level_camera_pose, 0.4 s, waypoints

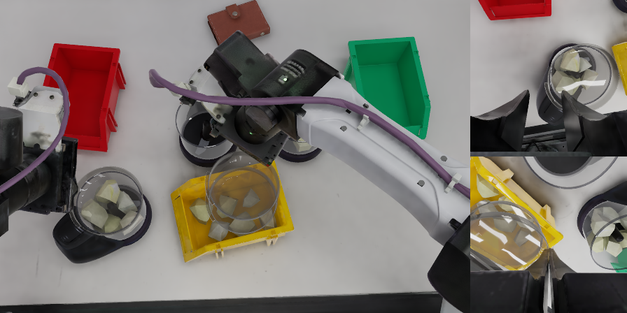R 32 728 287, -24 96 16, 51 -1 86, 2. L -252 696 229, 10 81 57, 99 0 -17, 40. Camera 868, 0 93 36, 100 0 0
R508682322476596516551499586002 L437674307510581557599500483040

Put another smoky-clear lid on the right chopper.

R528675344476594524560495580001
